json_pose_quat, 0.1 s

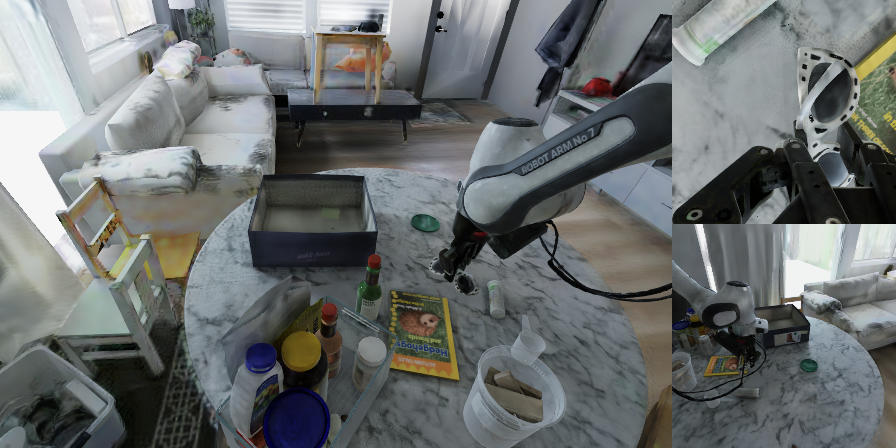R 560 -109 72, 0 1 -100, 11 99 1, 29. Camera 371 443 586, 57 -55 -61, -66 -75 5
{"arm": {"position": [0.560, -0.109, 0.072], "rotation": [0.000, -0.053, -0.999, -0.006], "gripper": 0.029}}

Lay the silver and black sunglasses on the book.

{"arm": {"position": [0.543, -0.066, 0.079], "rotation": [0.001, -0.093, -0.996, -0.001], "gripper": 0.000}}
